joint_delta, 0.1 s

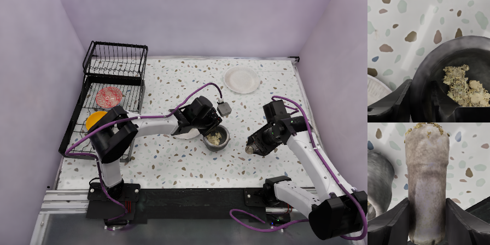R joints 14 57 47 -65 1 67, 166 -229 119, 25 5 -97, -77 -60 -23, 35. L joints -54 103 63 0 6 5, 266 -81 82, 36 -68 -64, -88 -47 1, 19. Camera -195 32 942, 49 1 -87, 4 -100 1

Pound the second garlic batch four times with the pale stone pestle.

R594487449570689526465 L500500500500500500481
